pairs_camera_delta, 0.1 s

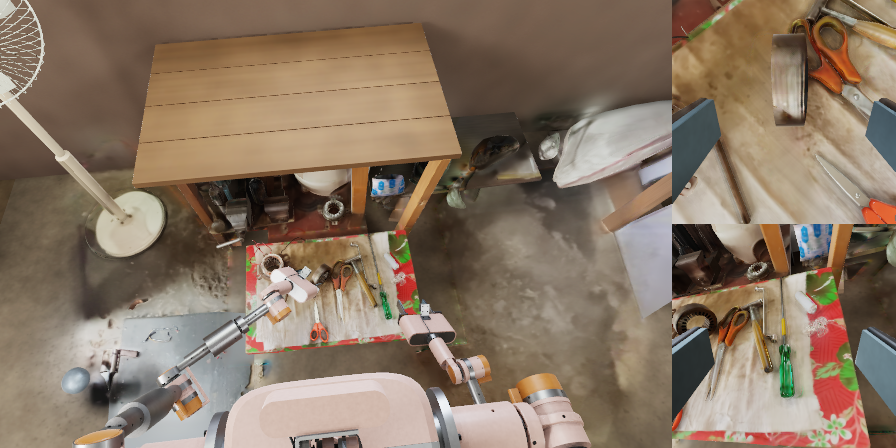R 242 258 1315, -22 -44 87, 97 1 25, 78. L -94 196 1465, 36 -2 93, 79 53 -30, 78. Camera 1516, -2 -48 -88

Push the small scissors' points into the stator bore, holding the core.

R: position x=-126 y=+50 z=+51 rotation rx=-11.0 ry=-6.2 rz=-2.1 grip=-1 | L: position x=+2 y=+2 z=+0 rotation rx=-0.1 ry=+0.3 rz=-0.2
